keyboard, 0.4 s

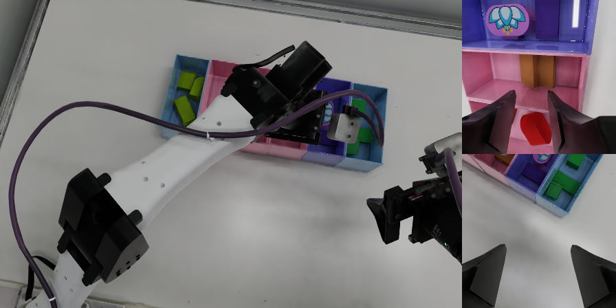R 263 555 79, -28 65 70, 93 1 37, 79. L 117 652 241, 49 86 15, -18 27 -95, 41. Camera 746, 0 97 25, 100 0 0

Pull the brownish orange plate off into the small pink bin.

R> x1 L> a106 r31 w30 k1 q10 l4 x1
